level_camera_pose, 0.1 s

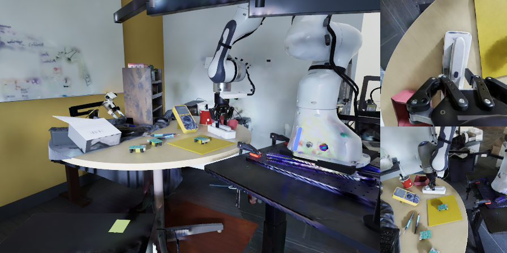R 158 253 1192, 0 100 0, -89 0 -46, 44. Camera 304, 0 21 98, 100 1 0
R540563548500600500411500454044

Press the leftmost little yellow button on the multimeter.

R540560548500600500411500454048
